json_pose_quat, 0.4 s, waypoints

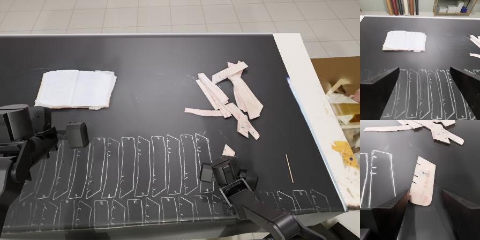R 306 -225 15, 70 -17 -69, -24 -97 -1, 54. L 348 265 281, 76 -1 -65, 0 -100 1, 86. Camera 6 -43 851, 52 -2 -85, -5 -100 0
{"right": {"position": [0.306, -0.225, 0.015], "rotation": [0.044, 0.912, -0.114, 0.391], "gripper": 0.054}, "left": {"position": [0.348, 0.265, 0.281], "rotation": [0.005, 0.908, 0.000, 0.420], "gripper": 0.086}}

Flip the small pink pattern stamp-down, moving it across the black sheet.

{"right": {"position": [0.305, -0.223, 0.015], "rotation": [0.046, 0.912, -0.112, 0.391], "gripper": 0.049}}
